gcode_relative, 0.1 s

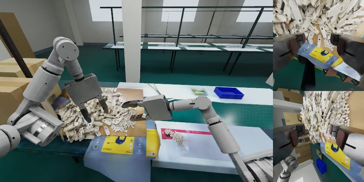R 611 56 120, 33 82 -46, -17 -43 -89, 101. L 581 251 121, 8 -11 -99, 52 -84 13, 102. Base. Camera 57 -1 662, 83 0 -55, 0 -100 0

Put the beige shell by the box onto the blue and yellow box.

T2 G91 G1 X-17.3 Y-17.5 Z-14.0 A2.3 B1.7 C-1.1 S102.0
M100 (base) 0.0 0.0 -0.1
